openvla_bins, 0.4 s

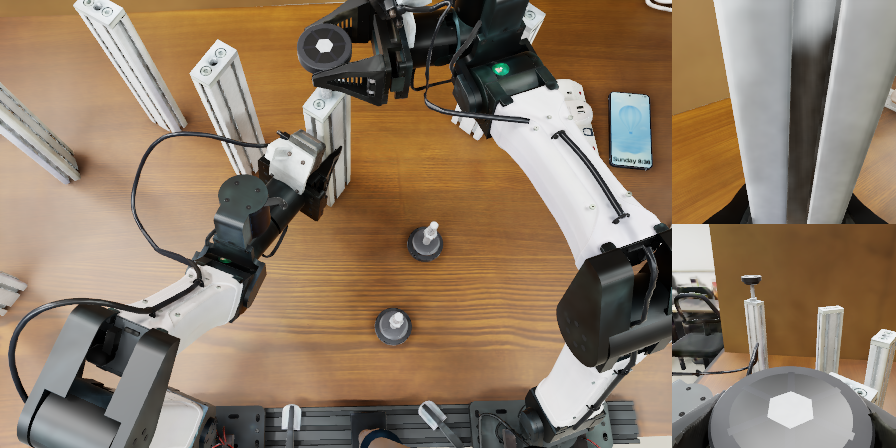R -19 -181 607, -99 15 -3, -15 -93 33, 57. L -13 -108 805, 56 -71 42, 82 54 -19, 30. Camera 911, -2 -31 -95

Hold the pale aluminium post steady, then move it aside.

128 130 136 128 128 128 119 128 128 128 128 128 128 37
